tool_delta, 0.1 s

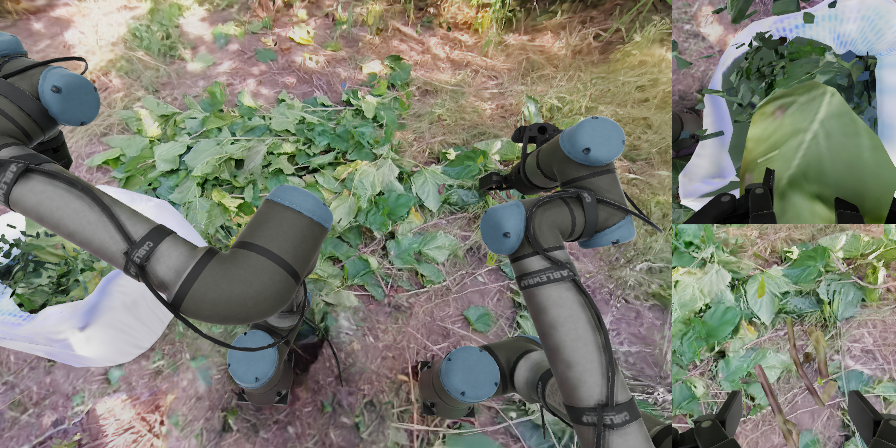R 403 624 529, 6 89 46, 100 -3 -7, 88. L -528 559 403, -12 95 -29, -93 -1 36, 38. Camera 1015, 0 82 57, 100 -1 0

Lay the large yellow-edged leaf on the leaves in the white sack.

L509500507500500499462
